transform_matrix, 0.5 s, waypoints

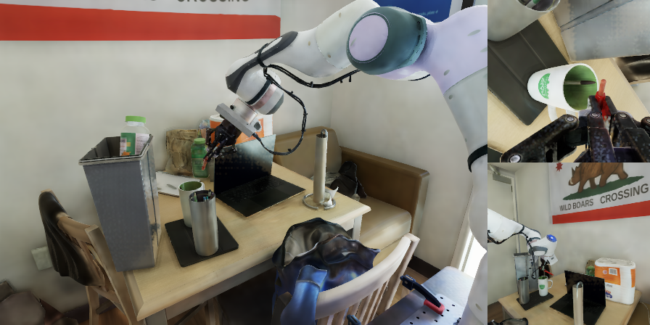R 767 153 270, 21 63 -74, 62 50 60, 9. Camera -58 507 586, 80 -48 -36, -52 -85 -3
matrix: -0.758 0.617 0.211 0.767 0.587 0.504 0.634 0.153 0.285 0.604 -0.744 0.270; gripper: 0.009

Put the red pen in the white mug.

matrix: -0.237 0.920 0.312 0.797 0.695 -0.064 0.716 0.194 0.678 0.387 -0.625 0.308; gripper: 0.000
